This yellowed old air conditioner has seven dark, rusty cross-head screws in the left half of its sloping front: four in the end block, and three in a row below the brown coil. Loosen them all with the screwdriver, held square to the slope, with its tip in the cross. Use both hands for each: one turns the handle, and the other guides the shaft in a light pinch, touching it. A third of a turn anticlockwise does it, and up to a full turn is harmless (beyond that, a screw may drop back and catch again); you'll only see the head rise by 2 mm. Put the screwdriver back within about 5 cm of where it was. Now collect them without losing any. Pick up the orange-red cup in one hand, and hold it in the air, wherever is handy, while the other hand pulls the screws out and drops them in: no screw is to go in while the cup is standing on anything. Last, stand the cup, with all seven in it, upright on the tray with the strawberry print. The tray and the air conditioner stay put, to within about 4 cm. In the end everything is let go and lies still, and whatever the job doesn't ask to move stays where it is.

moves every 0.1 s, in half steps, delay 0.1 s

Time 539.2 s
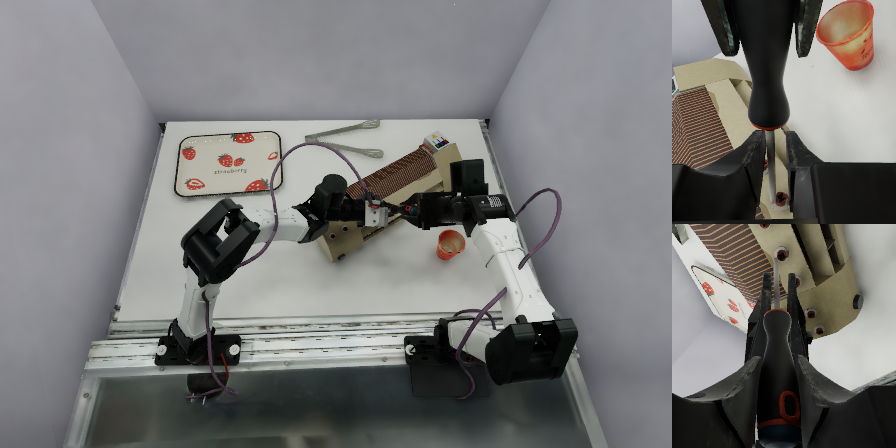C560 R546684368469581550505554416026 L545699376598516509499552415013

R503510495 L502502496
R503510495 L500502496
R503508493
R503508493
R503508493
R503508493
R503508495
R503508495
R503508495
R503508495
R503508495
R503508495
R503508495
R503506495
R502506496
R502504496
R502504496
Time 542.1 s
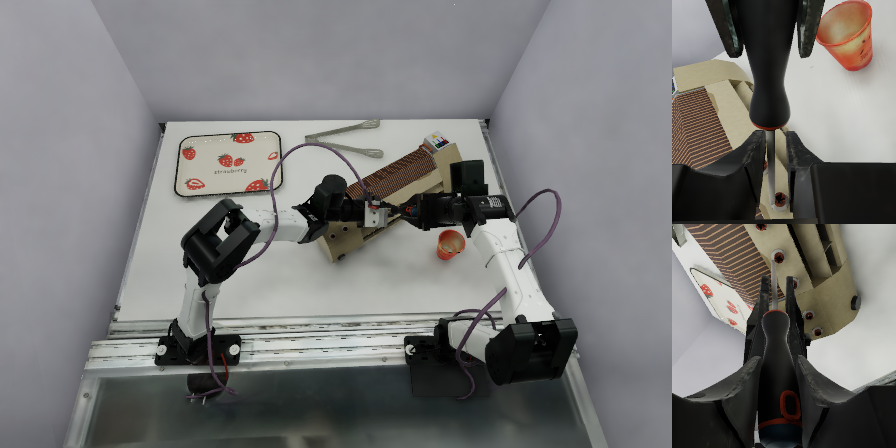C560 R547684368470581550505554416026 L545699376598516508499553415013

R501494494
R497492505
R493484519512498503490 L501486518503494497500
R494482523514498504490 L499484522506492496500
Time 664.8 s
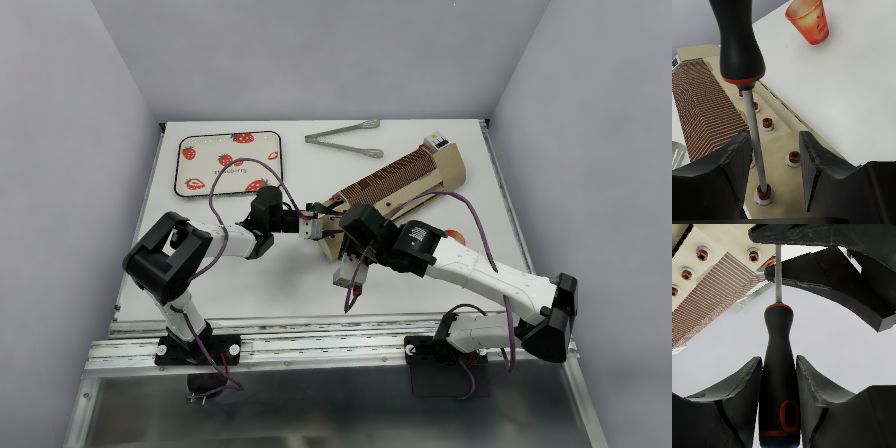C560 R515677359470575560409459506026 L512698367600509502497549413033

R525488479488506503490 L511472510508498493500
R532484479487516509490 L512472512510496493500
R539486478477548531490 L516472512510496493500
R543488478468576549490 L523470513510496492500
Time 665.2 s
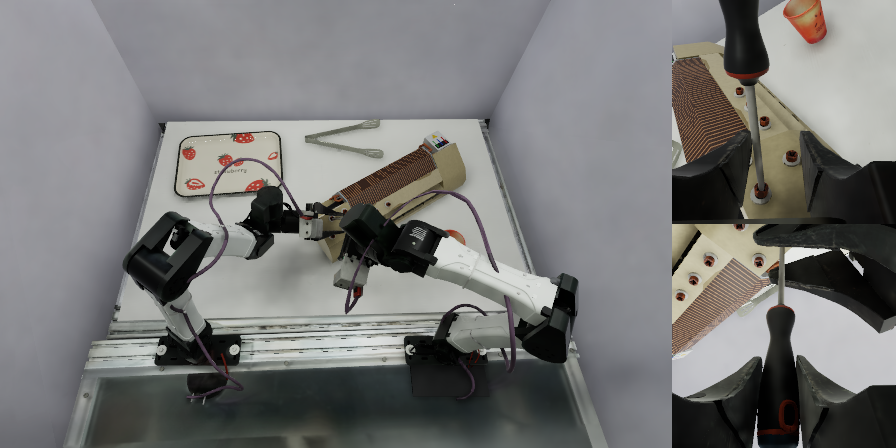C560 R516678358471576558409459508026 L511699366600509502497548412034

R539492472459602565490 L521470512512496492500
R537498468450618574490 L518468513513496491500
R529500465446630579490 L514462513515496491500
R517496464445638585490 L514462513516494490500
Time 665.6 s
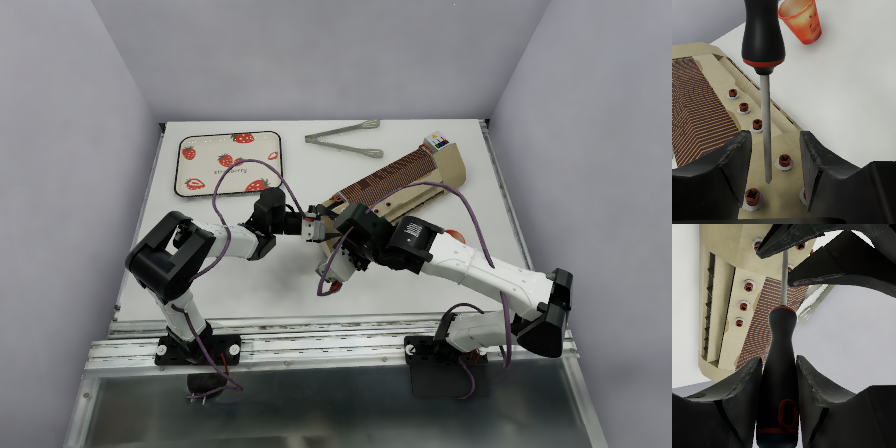C560 R520682354476582553434446553026 L513700365600510500496547412034

R491474467452644595490 L513462510516494490500
R477464469454646600490 L513464506516494490500
R469462472453648602490 L513466501516492490500
R464460479450650603490 L510468498516492490500
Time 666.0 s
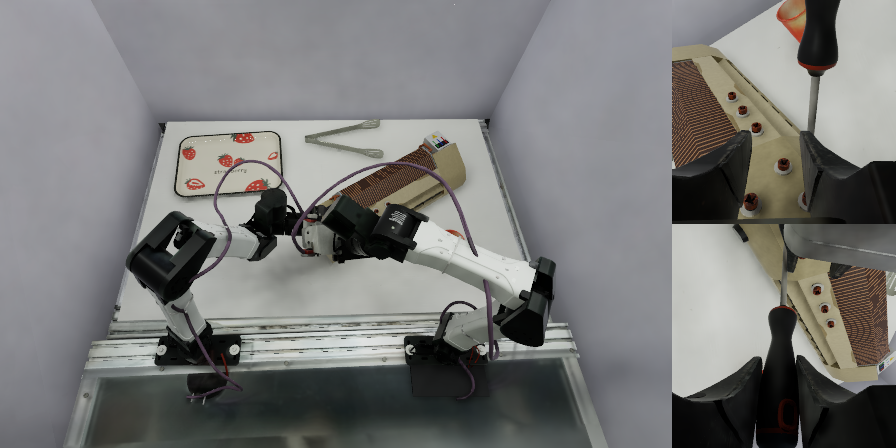C560 R519685348480587545500454589026 L514700365600510500496548412034

R462456487450650603490 L507472494516492490500
R459452494450650604490 L507470494517492488500
R457446502450648604490 L507466494517492488500
R455440508451646605490 L508462493517494488500
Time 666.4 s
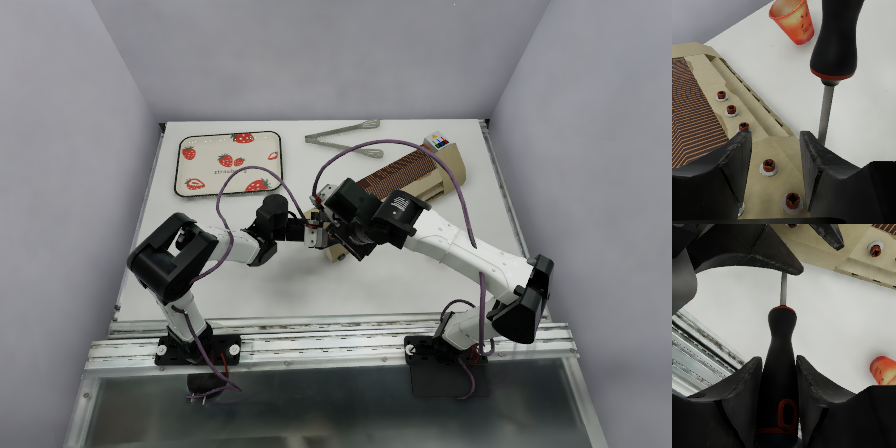C560 R516686344476589538571489570026 L514702362599510501496547412034

R457432517455648607490 L508462493517494488500
R461430522457648608490 L507460494517494488500
R471430529456650610490 L508460493515494487500
R475428539458652610490 L509458491515496487500
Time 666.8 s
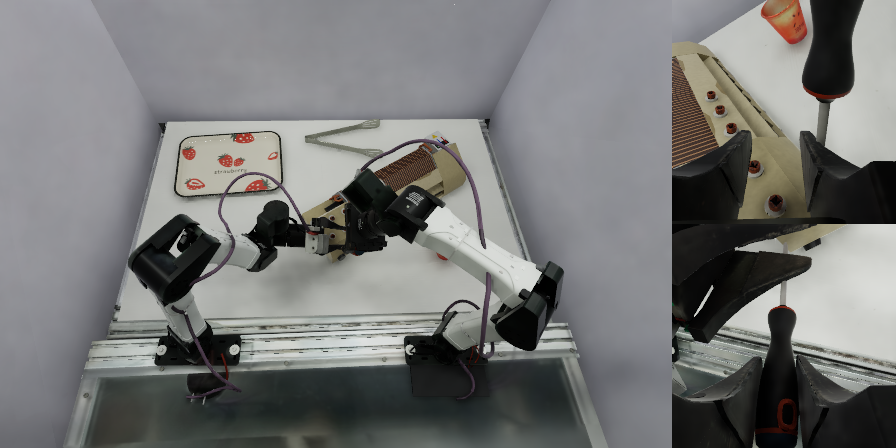C560 R513686343470589534595531504026 L514704359599511501495547412034

R484430545463646604490 L506458492515496487500
R493434549468640598490 L506458492514498489500
R500440544485606575490 L503456493514500489500
R507448538499574555490 L503456493514500489500
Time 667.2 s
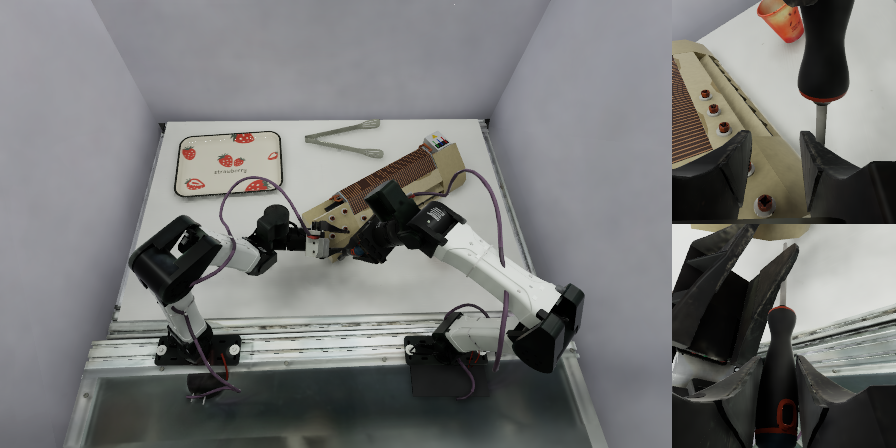C560 R515687343465587535561550438026 L514706357599511501496547412034

R502452534514532531490 L500454496514500489500
R504460530525504514490 L498456495514500489500
R501460531527496508490 L496454498514500489495
R499458530525498507490 L493454501514500489495
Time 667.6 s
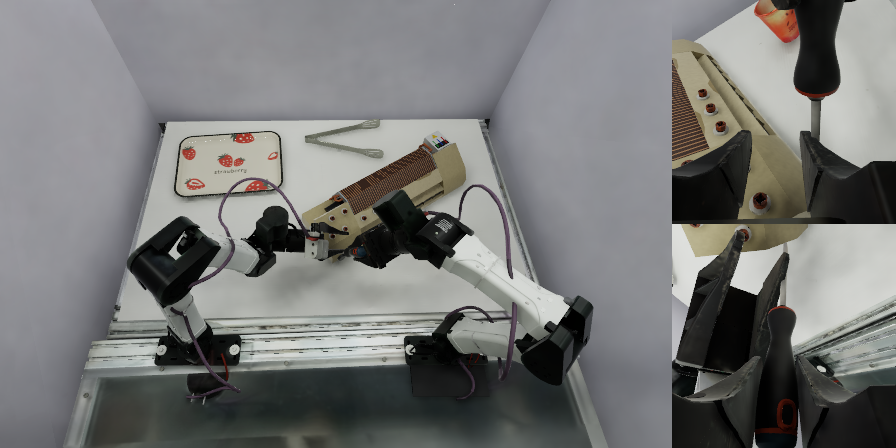C560 R516689343464585537546551427026 L514706356599512501496547412034

R499454530522502510490 L496452505515500487495
R498454528521504512490 L497454505514498489495
R498452528521504512490 L500454504514498489495
R498452528521504512490 L499454506514498489495
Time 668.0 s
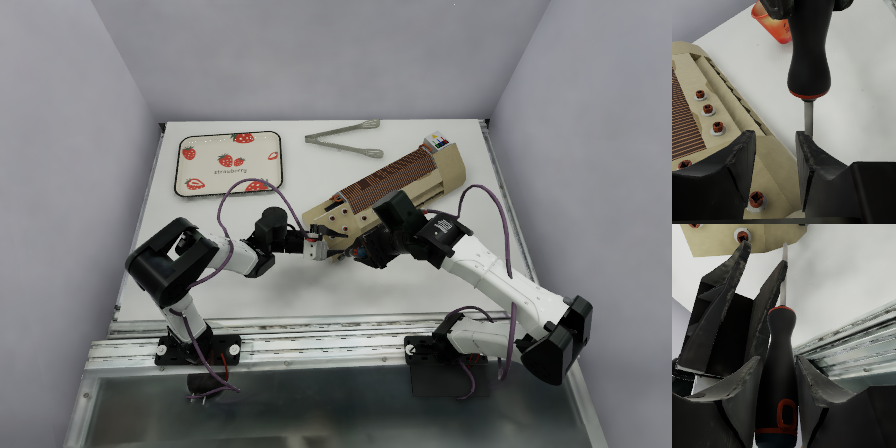C560 R516689343464585538548552429026 L513706355599511500495547412028

R498452528521504512490 L501454507514498489495
R498452528520504514490 L501454507514498489495
R497454525518504513490 L501458507514498489495
R497462521514504509490 L502468505511498490495
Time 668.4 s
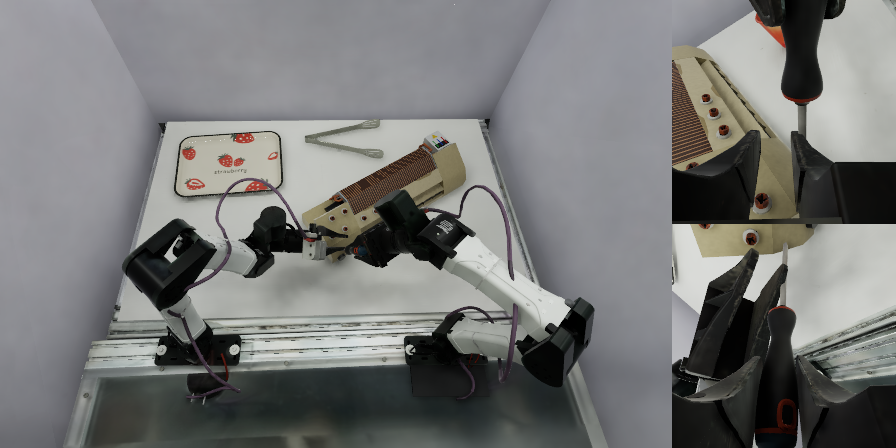C560 R517688344463583541547555430026 L513703356600509501496549413020

R494472517510502507490 L500484504507498494495
R493480515506502505490 L500496504
R493482510505500504490
R494484508 L499506502
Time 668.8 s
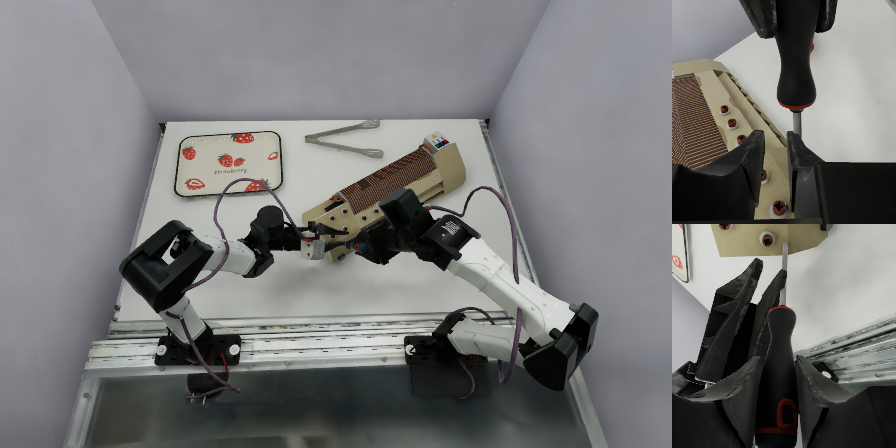C560 R517685346462581544545558432026 L514699356600505502499553415014

R493486506 L500508500
R493490506 L501510498
R494492504 L500514496496502505500
R494494504 L500514496496502505500
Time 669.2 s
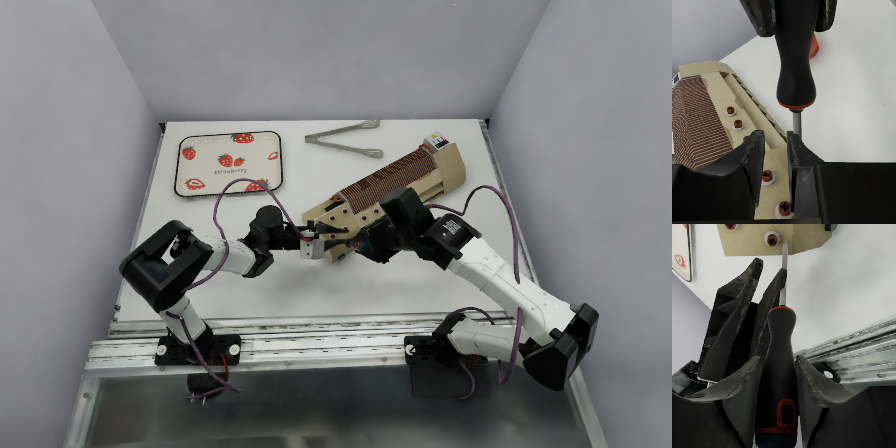C560 R517684346461581545545559433026 L514698357600504503500554416014

R494494504 L500514496496502505500
R495494502 L500512496496502505500
R495494502 L500512496496502505500
R497492503 L499512497
